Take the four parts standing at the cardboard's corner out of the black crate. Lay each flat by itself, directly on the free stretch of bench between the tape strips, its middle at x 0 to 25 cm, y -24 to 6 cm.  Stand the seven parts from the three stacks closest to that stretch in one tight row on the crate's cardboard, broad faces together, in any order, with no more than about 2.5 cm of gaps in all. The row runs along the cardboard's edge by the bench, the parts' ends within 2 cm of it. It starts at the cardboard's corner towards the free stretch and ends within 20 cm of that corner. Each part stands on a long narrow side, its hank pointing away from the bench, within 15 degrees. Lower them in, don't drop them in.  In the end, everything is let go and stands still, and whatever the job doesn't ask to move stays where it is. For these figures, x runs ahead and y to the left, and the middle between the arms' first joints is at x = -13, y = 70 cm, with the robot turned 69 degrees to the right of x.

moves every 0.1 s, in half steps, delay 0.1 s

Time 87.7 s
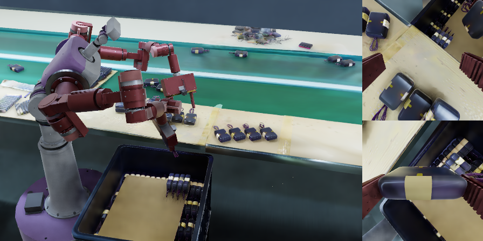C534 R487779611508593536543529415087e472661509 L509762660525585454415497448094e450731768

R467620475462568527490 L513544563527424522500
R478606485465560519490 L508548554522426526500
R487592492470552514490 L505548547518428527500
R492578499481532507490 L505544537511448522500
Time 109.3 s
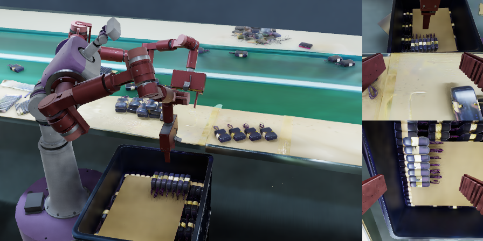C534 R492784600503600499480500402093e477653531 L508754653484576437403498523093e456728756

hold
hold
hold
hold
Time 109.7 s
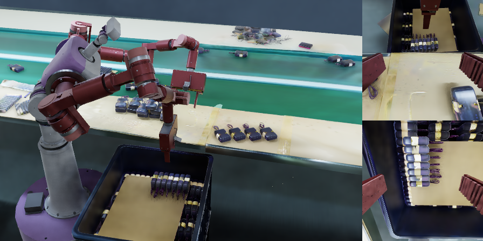C534 R492784600503600499480500402093e477653531 L508754653484576437403498523093e456728756

hold
hold
hold
hold
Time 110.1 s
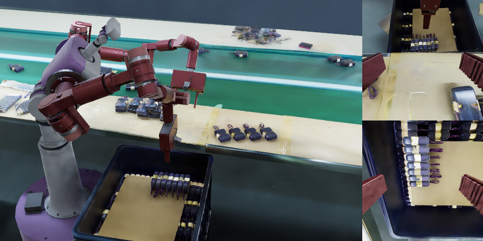C534 R492784600503600499480500402093e477653531 L508754653484576437403498523093e456728756

hold
hold
hold
hold
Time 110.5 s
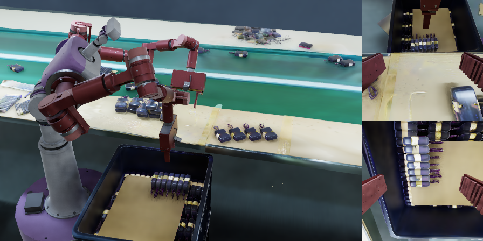C534 R492784600503600499480500402093e477653531 L508754653484576437403498523093e456728756

done
